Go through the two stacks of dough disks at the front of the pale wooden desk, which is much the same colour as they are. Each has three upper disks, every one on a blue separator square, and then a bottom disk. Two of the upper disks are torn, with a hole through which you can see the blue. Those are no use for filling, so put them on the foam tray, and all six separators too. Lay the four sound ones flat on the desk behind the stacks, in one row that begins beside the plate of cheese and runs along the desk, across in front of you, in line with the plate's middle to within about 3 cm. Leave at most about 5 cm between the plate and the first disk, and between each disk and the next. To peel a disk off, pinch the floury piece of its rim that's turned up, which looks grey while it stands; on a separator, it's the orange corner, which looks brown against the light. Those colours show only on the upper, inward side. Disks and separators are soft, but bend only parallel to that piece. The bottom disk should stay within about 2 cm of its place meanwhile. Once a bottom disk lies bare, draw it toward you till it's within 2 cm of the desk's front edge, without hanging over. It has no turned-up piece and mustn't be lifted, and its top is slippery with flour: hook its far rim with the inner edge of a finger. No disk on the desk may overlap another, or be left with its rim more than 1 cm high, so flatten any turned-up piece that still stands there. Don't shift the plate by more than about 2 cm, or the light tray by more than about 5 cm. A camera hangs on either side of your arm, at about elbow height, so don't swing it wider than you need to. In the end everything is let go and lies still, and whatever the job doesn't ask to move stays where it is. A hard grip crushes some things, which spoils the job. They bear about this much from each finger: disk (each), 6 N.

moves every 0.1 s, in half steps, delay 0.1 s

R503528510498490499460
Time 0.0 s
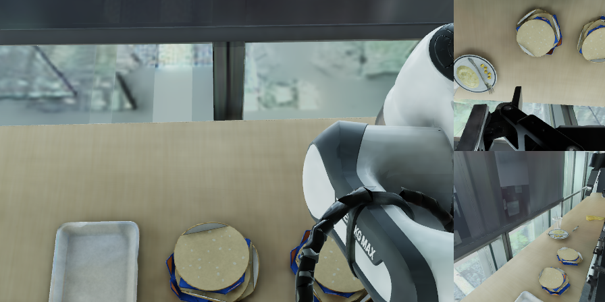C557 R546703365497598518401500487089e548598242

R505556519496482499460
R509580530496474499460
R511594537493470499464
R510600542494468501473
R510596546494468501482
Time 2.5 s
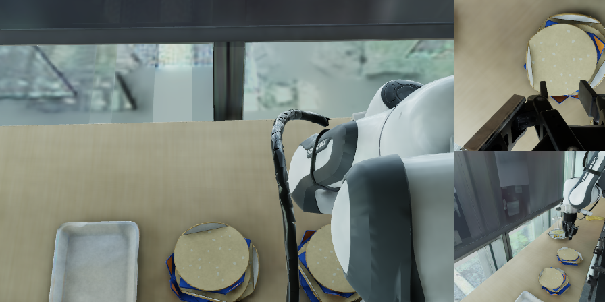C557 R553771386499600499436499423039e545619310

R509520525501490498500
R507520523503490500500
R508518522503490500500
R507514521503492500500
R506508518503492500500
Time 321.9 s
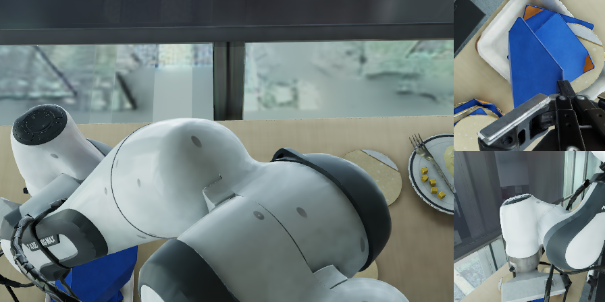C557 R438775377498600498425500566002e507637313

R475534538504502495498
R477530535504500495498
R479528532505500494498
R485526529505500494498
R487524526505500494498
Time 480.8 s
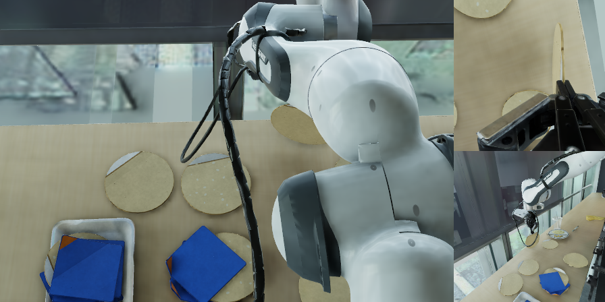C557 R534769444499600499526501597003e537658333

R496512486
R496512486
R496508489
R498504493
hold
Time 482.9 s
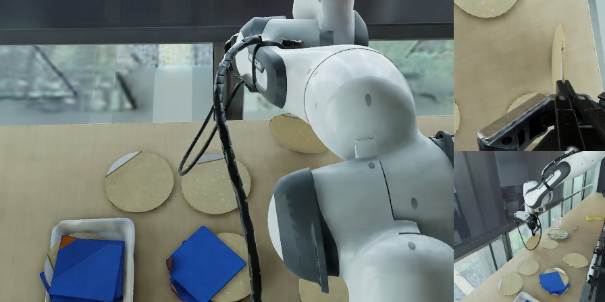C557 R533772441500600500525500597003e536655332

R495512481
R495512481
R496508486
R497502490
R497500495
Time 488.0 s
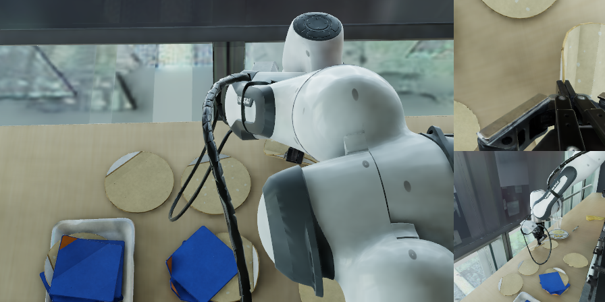C557 R529783427499600500525500597003e533649330

hold
hold
R498504496
R497508490
R496512486
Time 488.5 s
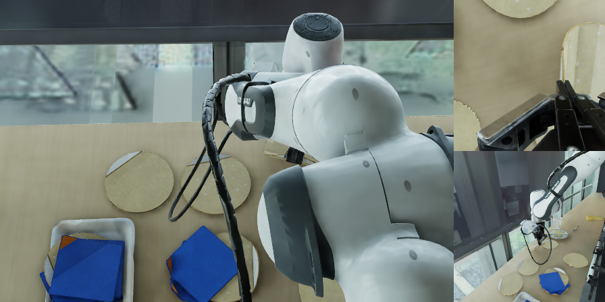C557 R529783426499600500525500597003e533649329

R495512483
R495512483
R495510483
R497506488
R498502493
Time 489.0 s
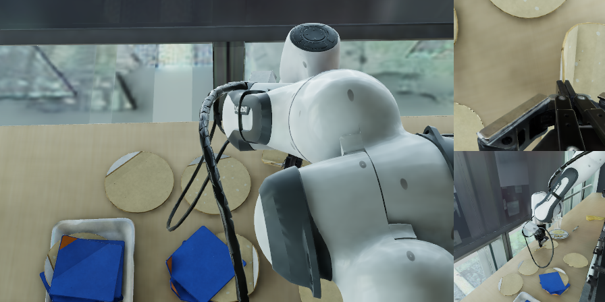C557 R529786423500600500525500597003e532649329

hold
hold
hold
hold
R498506493
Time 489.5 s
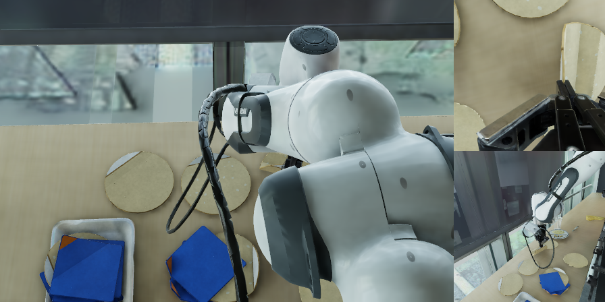C557 R529786423500600500525500597003e532648329

R496510489
R496512486
R495512483
R495512483
R497512485
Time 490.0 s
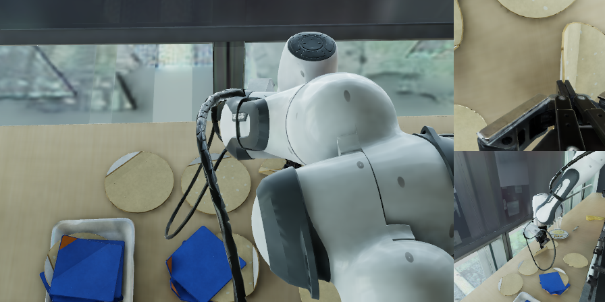C557 R528788421500600500525500597003e532648329

R497508488
R498504493
hold
hold
hold
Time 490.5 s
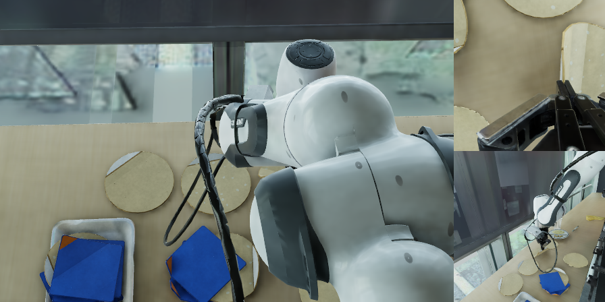C557 R527789419500600500525500597003e531648329

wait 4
R500500500498498499537
R500500500498498499537
R500500500498500499534
R502500501498500499525
R503500500498500499517
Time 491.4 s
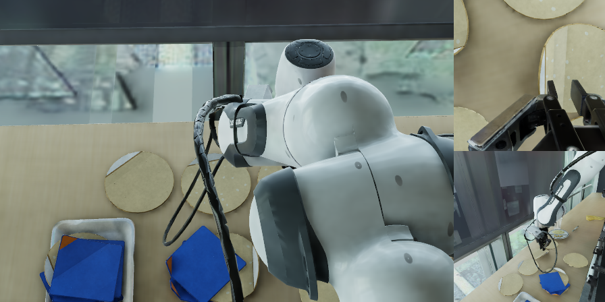C557 R527789419500600500525500597027e531648329

R503500500498500499508
hold
hold
hold
hold
hold
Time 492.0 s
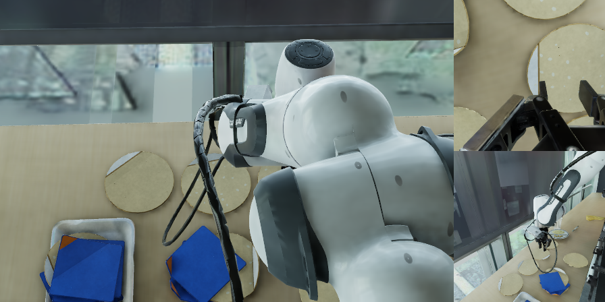C557 R527789419500600500525500597040e531648329

R503500502
R502500504
R501518498
R501534493
R502536491
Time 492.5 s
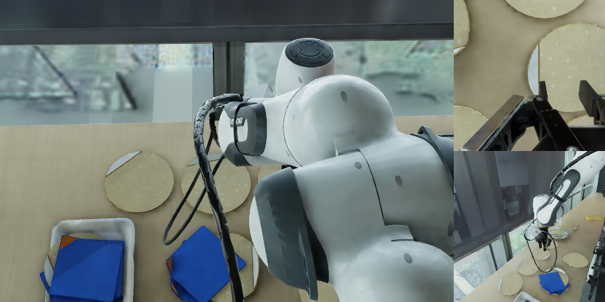C557 R527789419500600499526501597040e531648329

R500546490
R499546492
R498546496
R497542500
R498534503507500501500
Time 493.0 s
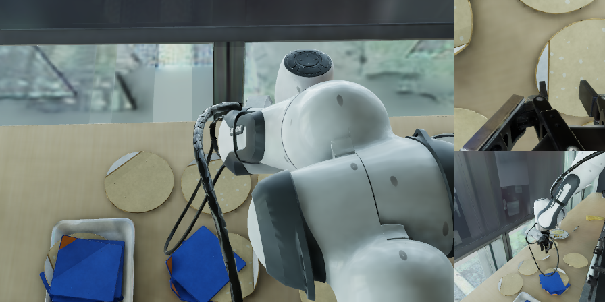C557 R528794416500600497525503597040e531650329

R497532508507500501500
R497532508506500502500
R495534509506500502500
R494532511506500502500
R493530512506500502500
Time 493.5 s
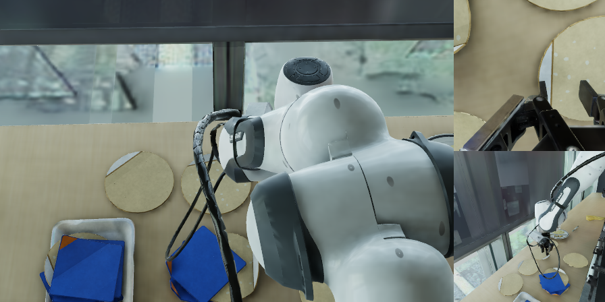C557 R528797415501600497525503597040e531652330

R493528512506500502500
R493524515506500502500
R493522515508500503500
R493520515508500503500
R492518514506500502500
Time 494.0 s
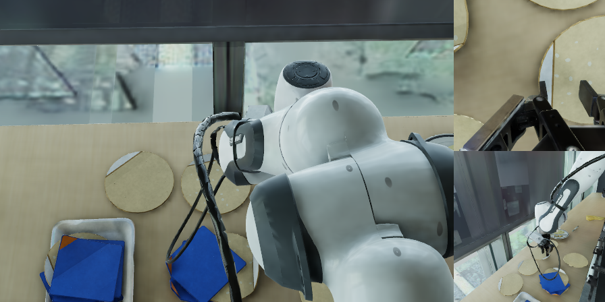C557 R528799415501600497525503597040e531653330

R493518512506500502500
R493518512506500502500
R493516509
R495514506
R496506505
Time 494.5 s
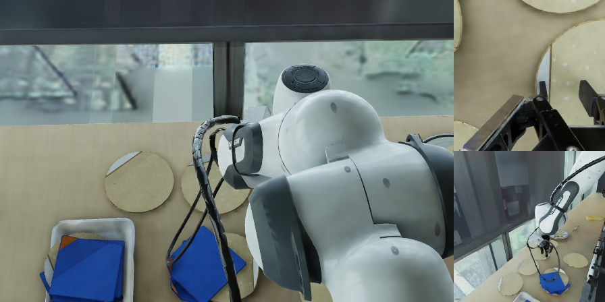C557 R528800416501600499525501597040e530655331

hold
R500496503
hold
hold
R500498497
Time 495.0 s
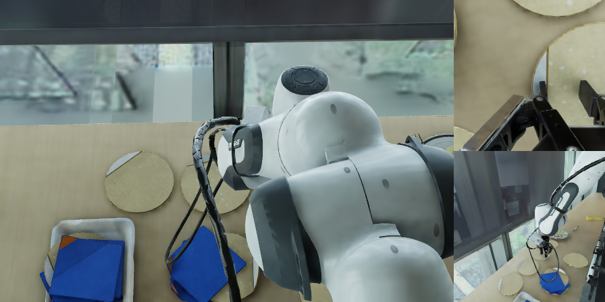C557 R527801417501600500525500597040e531655331

R498498496
R498498496
R498498496
R501498496
R501498496
R501498496
R501498496
R501498496
R501498496
R501498496
R501498496
R501460496
R501422496
R496388492499492502500
R491366483497486500500
R479386468497470498500
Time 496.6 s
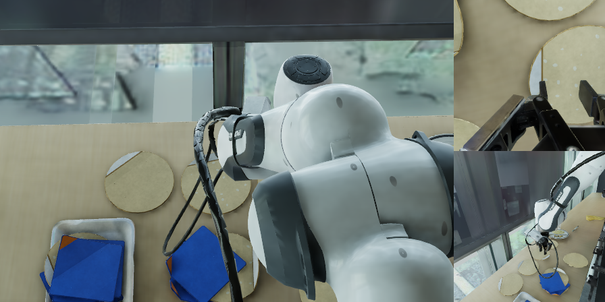C557 R526793418499600501525499597040e531650329

R468414454497458498500
R460452445498450496500
R456480442498446496500
R458492446498444496500
R459496455501442496500
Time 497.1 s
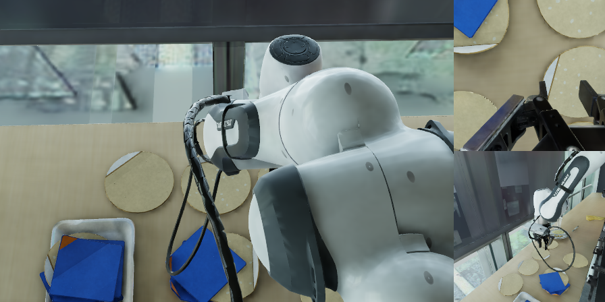C557 R519780412498600499500501600040e531638324

R461494462502442497500
R459492465504442498500
R459492465504442498500
R458490466505442497500
R459490468505442497500
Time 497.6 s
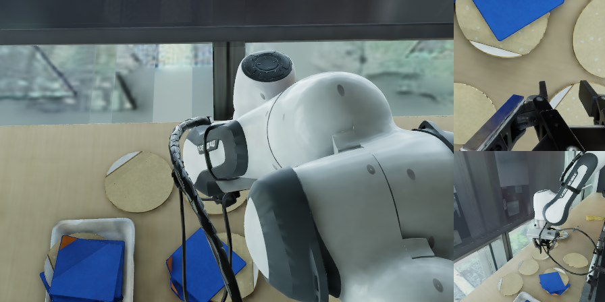C557 R510781404499600498466502594040e530635322

R459490468505444497500
R458492466504444498500
R458492466504442498500
R459492468504442498500
R459492468506442499500
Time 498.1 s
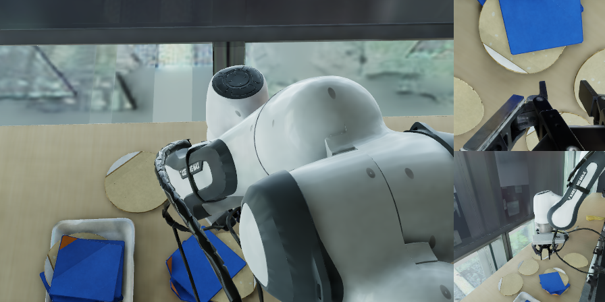C557 R500781397499600498437501577040e528633320

R458492469506442499500
R458492469506444499500
R458492469504444498500
R460492470504442498500
R460492470506442499500
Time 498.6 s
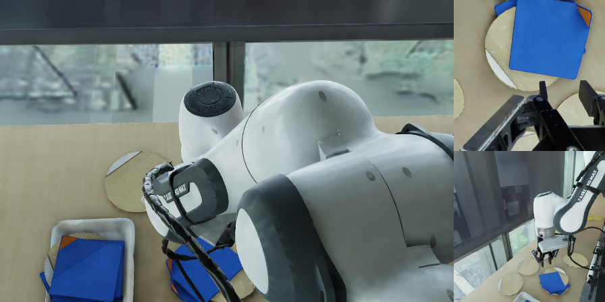C557 R491781390499600498414500551040e527632319

R458492472506442499500
R460492473506446499500e486488486
R465492477506452499500
R471492482506458499500
R482492491506470499500
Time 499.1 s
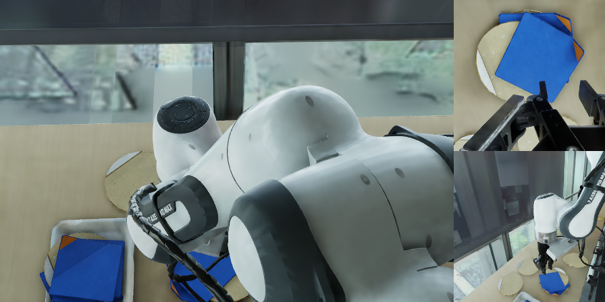C557 R483780384499600497402500522040e526631317

R488492493506476499500
R490492497507478498500
R490492497507478498500
R487492494504478498500
R485492493504478498500
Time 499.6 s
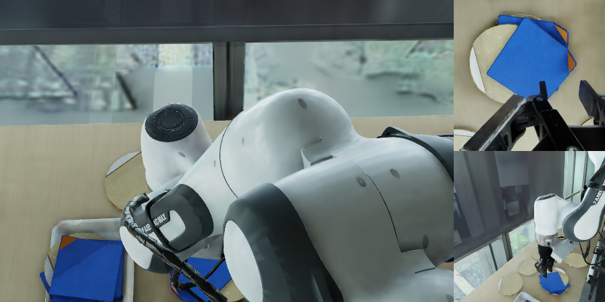C557 R480780382499600498400499509040e525630317

R487494494504478498500
R493494499504482498500
R497494500504488498500
R502494504504492498500
R503494505504494498500
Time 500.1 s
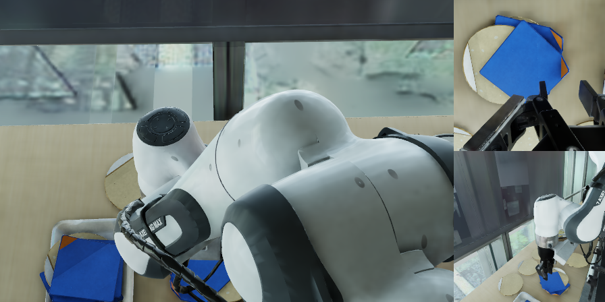C557 R477780380499600498400499501040e524630317

R502494507504494498500
R502494507504494498500
R502494504504496498500
R502496504
hold
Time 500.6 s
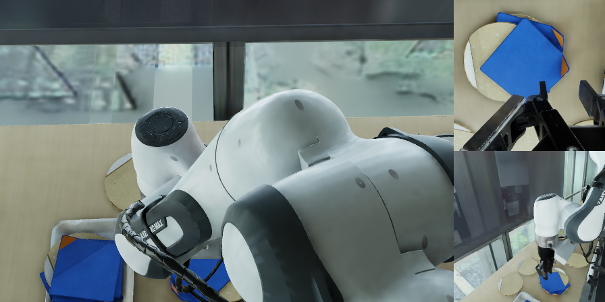C557 R477780381500600499400500498040e524630316

hold
hold
hold
hold
hold
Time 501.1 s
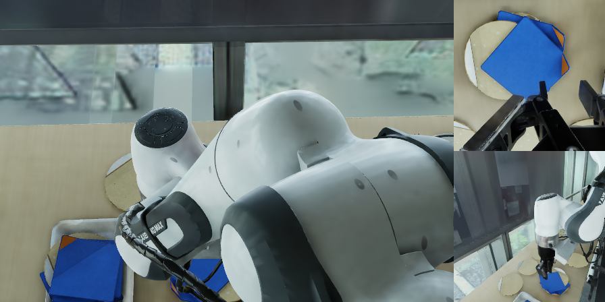C557 R478779381500600500400500498040e524630316

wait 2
R493526499
R487550500
R486552499
R483566502
R482568506
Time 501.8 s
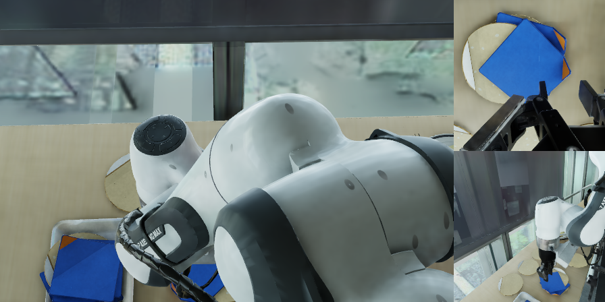C557 R477783380500600500400500497040e523631317

R483566512
R483562515
R485556516
R486550517
R488540516
